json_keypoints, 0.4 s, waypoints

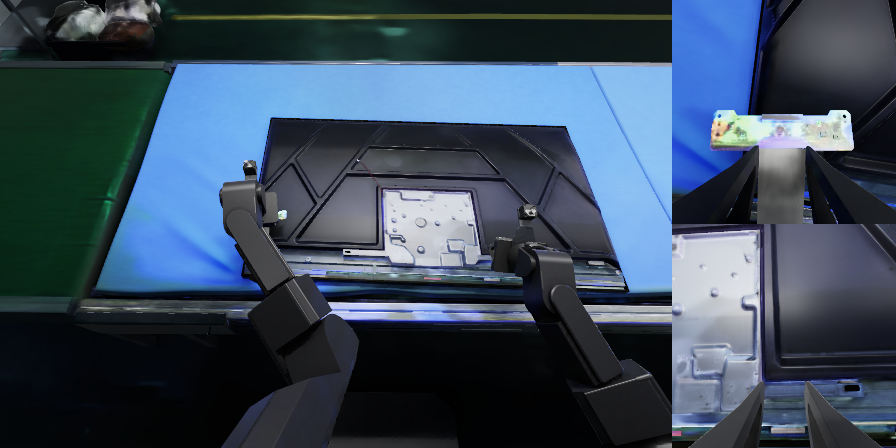R 457 -266 111, 56 0 -83, -6 -100 -4, 31. L 521 279 128, 26 3 -97, 12 -99 0, 37. Camera 141 98 806, 48 1 -88, 1 -100 0
{"right": {"points": [389.8, -266.4, 209.7, 459.0, -241.0, 111.6, 455.9, -291.5, 109.5]}, "left": {"points": [489.7, 274.8, 243.4, 524.0, 250.6, 127.5, 517.1, 306.7, 127.5]}}

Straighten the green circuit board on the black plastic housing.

{"right": {"points": [391.2, -324.2, 202.1, 459.8, -303.6, 103.4, 456.2, -347.4, 101.6]}, "left": {"points": [489.7, 275.0, 243.4, 523.8, 251.5, 127.5, 517.2, 305.7, 127.5]}}
